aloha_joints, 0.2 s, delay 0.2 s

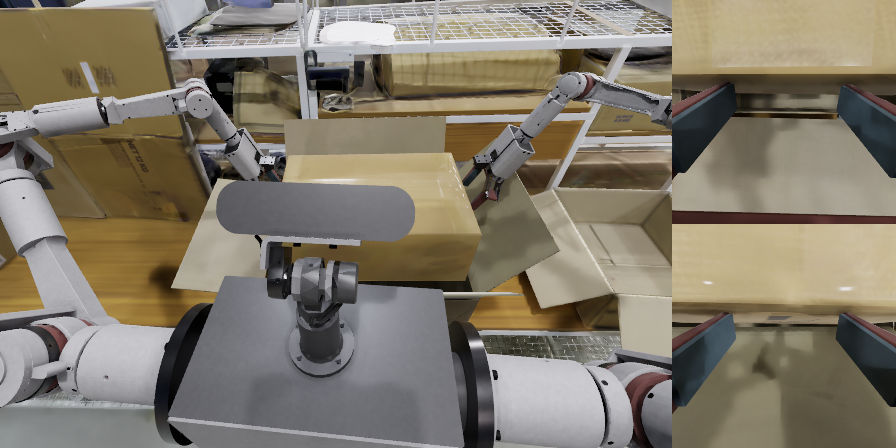R joints 33 55 -34 -77 135 69 -67, 589 -288 406, 8 36 -93, 99 7 11, 74. L joints -37 53 19 -104 -123 67 26, 557 197 406, 12 -34 -93, -99 -7 -10, 73. Torso joints 631. Base. Head 0 47. Camera -113 -44 981, 71 10 -70, 10 -99 -3
[-0.650, 0.932, 0.335, -1.817, -2.147, 1.161, 0.452, 0.94, 0.568, 0.955, -0.588, -1.350, 2.354, 1.202, -1.161, 0.95, 0.631, 0.000, 0.000, 0.000, 0.001, 0.819]

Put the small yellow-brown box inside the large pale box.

[-0.636, 0.927, 0.347, -1.837, -2.125, 1.135, 0.444, 0.93, 0.550, 0.950, -0.596, -1.365, 2.344, 1.172, -1.163, 0.93, 0.631, 0.000, 0.000, 0.000, 0.004, 0.819]
